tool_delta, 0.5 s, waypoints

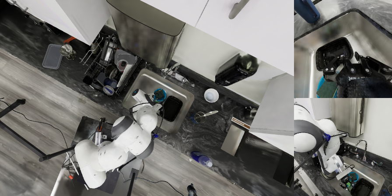R 118 1256 74, 59 70 -39, -73 27 -63, 40. Camera 1346, 0 99 16, 100 0 0

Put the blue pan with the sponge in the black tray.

R491477454467471548501
